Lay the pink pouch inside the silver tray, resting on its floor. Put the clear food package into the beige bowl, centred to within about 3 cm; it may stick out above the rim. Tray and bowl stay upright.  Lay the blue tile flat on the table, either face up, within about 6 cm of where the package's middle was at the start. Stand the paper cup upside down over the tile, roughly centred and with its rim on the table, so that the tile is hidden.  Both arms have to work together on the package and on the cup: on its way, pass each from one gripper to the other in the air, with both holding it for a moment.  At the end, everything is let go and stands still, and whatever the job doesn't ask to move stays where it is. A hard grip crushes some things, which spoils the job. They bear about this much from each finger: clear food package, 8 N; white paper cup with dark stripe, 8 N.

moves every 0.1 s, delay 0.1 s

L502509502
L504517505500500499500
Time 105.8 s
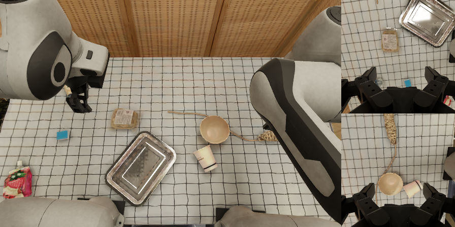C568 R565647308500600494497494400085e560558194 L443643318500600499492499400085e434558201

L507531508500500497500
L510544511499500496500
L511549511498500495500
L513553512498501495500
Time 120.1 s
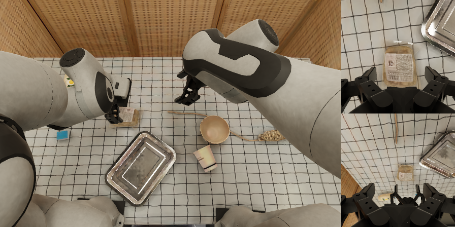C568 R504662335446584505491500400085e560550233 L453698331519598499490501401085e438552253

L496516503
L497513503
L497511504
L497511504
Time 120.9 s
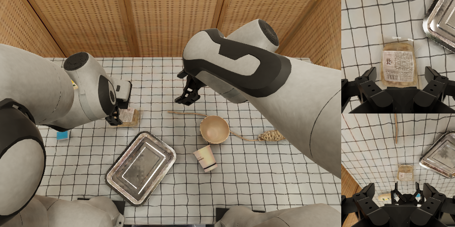C568 R504662335446584505491500400085e560550233 L452702331517599498490500400085e439553257

L501499503
L501498501
L501498499
L500498498
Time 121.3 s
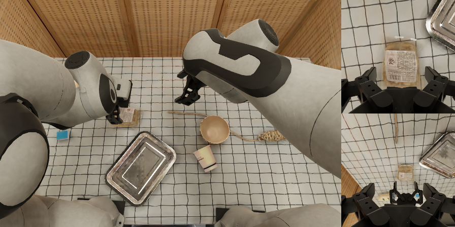C568 R504662335446584505491500400085e560550233 L452703332517599498491500400085e440554259

L500498498
L500498498
L500498498
L500498498
L500498498
L500498498
L501506499
L501514500
L501524500
L501533501
L501537501
L500538502
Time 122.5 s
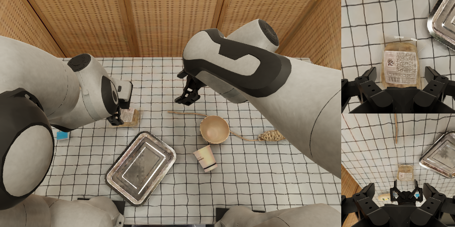C568 R504662335446584505491500400085e560550233 L452706331517599498492500400085e440555262

L500532504
L500526506
L500517508
L500512507
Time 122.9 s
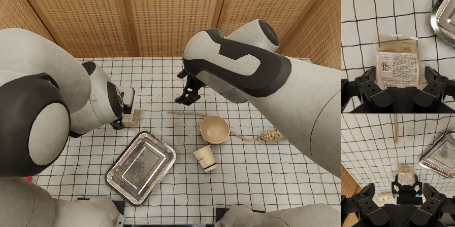C568 R504662335446584505491500400085e560550233 L452713330516599498491499400085e442558269

L499509505
L499508504
L499507504
L499507504
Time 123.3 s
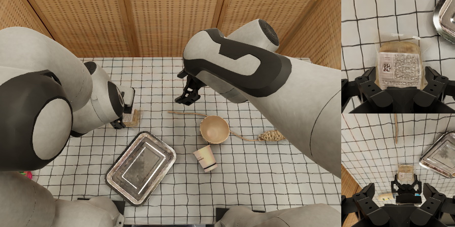C568 R504662335446584505491500400085e560550233 L452714331516599498492499400085e442558271

L499507504501501499491
L500506503500501499491
L500504502500501500492
L500502501
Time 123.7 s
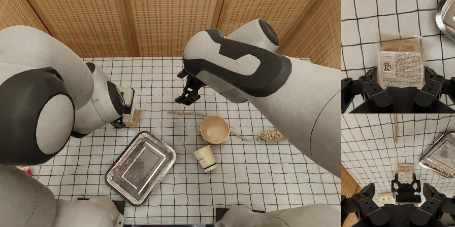C568 R504662336446584505491500400085e560550233 L452715332517598498491500400076e442559272

L500502500
L500502500
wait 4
L500494500
L500487500
L500481500
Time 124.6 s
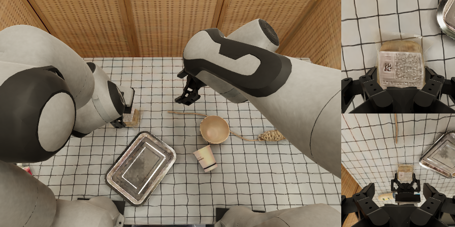C568 R504662336446584505491500400085e560550233 L452716332517598498490500400076e442559273

L500476499
L501476498
L503477496
L504478494
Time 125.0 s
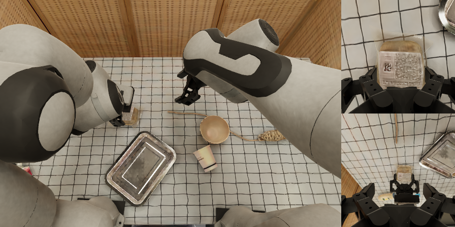C568 R504662336446584505491500400085e560550233 L451715333516599498489500401076e442559273

L504479493
L504480493
L503480493
L503480495
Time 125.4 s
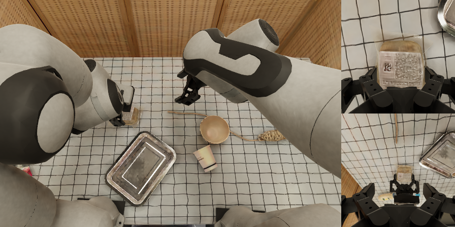C568 R504662336446584505491500400085e560550233 L452715333516599497489499401076e442559272

L502481498
L501484501
L501488503
L500493504
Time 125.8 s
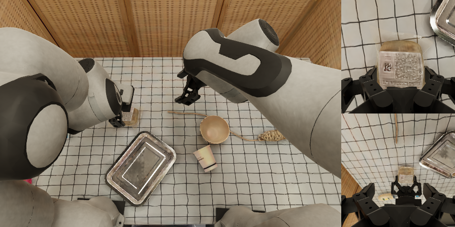C568 R504662336446584505491500400085e560550233 L452711331517599497490498400076e442557268

L500498503
L500502502
L500504502
L500504502
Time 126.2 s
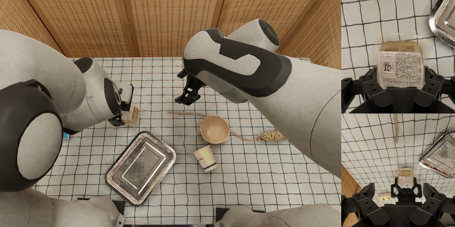C568 R504662336446584505491500400085e560550233 L452709331517599498490500400076e441556265

L500504502
L500504502
L500504502
L500504502
L500504502
L500504502
L500503503
L500502503
L500501504
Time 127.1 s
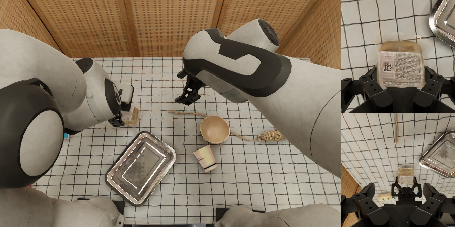C568 R504662336446584505491500400085e560550233 L452710331517599497490499400076e441556266

L500500503
hold
hold
hold
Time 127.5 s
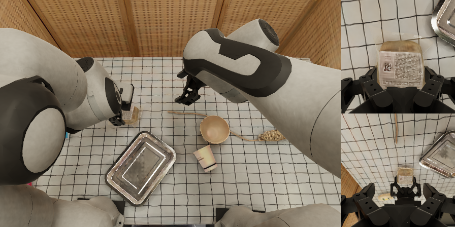C568 R504662336446584505491500400085e560550233 L452710332517599498490499400076e441556267

hold
L499490499
L499480499
L504466500500499496500
L508452499500499491500
L509454497499499491500
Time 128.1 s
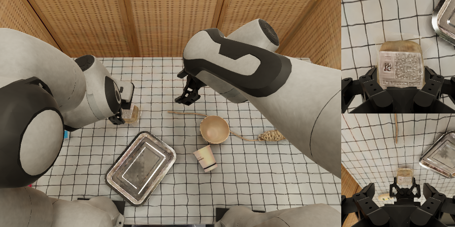C568 R504662336446584505491500400085e560550233 L453708333517599497490499401076e441556265

L516452496499499485500
L524453495498499481500
L521464495499499483500
L527466497499500481500
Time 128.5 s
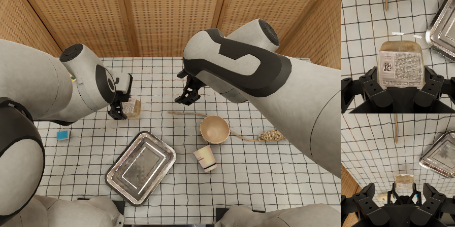C568 R504662336446584505491500400085e560550233 L457697334528596496491498400076e439553256

L533467498499500478500
L531472498499501480500
R502494500 L536472500500501479500
R505488499 L541471502500500477500
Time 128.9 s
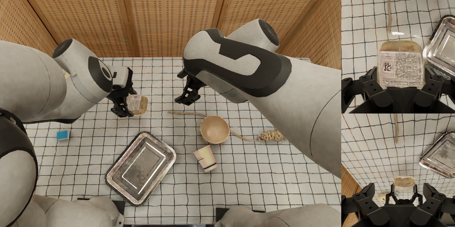C568 R504662336446584505491500400085e560550233 L465691334543590494491498400076e438552253

R505486499 L537474501500500479500
R509478498 L541475502500500478500
R512472497 L543478503500500478500
R512472496 L541481503500501479500
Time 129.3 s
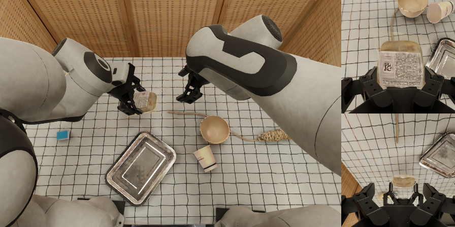C568 R505659336446584504492500400085e561550232 L475685334558581493492498400076e438552254

R507485496 L538485504500501481500
R501498495 L533488505500501483500
R498510495 L530490506500501485500
R496515495 L526491506501500486500
